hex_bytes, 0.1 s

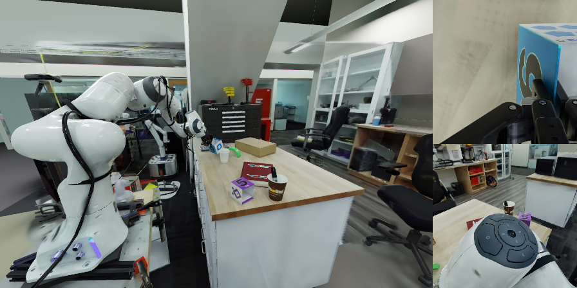R -54 348 1145, 38 84 40, 60 -55 59, 8. Camera 455, -1 28 96, 100 2 0

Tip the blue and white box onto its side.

8067EC7EA80087A737E7D
